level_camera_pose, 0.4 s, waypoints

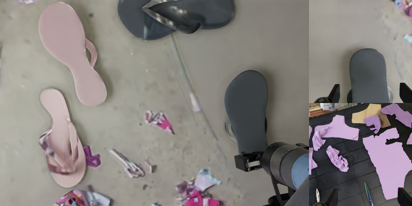R 1146 -64 -124, 0 86 51, 100 1 -2, 88. L 356 973 -241, 4 99 -10, -99 2 -16, 87. Camera 368, 11 99 -13, 99 -11 0
R786484219500586551600501498088 L589743190504599490401502484087

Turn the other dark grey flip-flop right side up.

L590756188504599490401503484047
